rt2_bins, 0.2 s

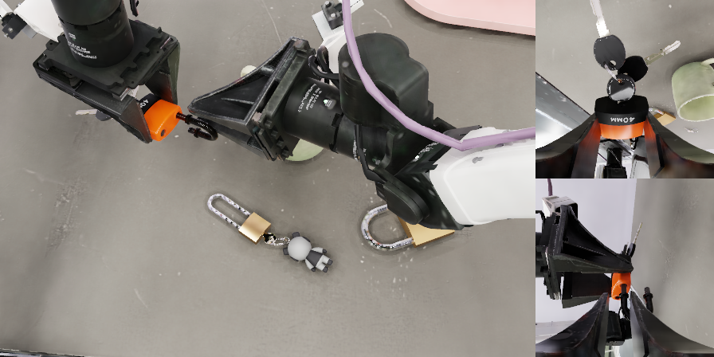R 262 84 174, 46 86 -21, 6 -26 -96, 22. L 258 148 160, -2 0 -100, 90 -43 -2, 43. Camera -114 -10 728, 48 5 -88, 8 -100 -1

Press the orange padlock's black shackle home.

0 128 128 128 129 129 127 205 128 128 128 128 128 128 255
